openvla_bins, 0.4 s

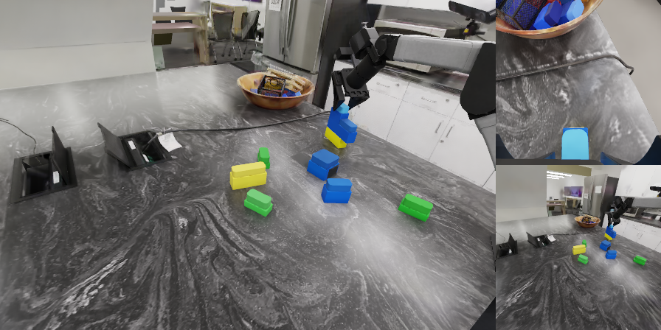R 320 -194 873, -19 26 95, 97 -10 22, 53. Camera 454, 5 -82 -58

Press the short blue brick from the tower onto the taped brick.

128 128 128 128 128 128 184
